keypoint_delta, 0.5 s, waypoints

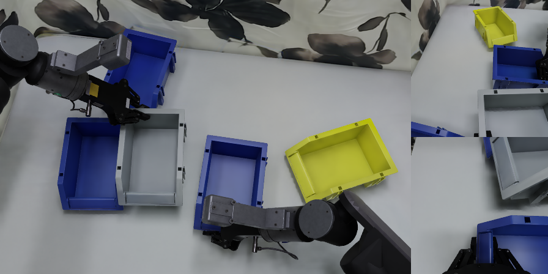R 10 817 145, -68 73 11, 15 -1 99, 22. L -122 733 352, 69 72 -3, -1 -2 -100, 11. Camera 850, 0 93 38, 100 0 0

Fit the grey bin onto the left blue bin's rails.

R500500500503500521497500478 L500509499501500511501500489
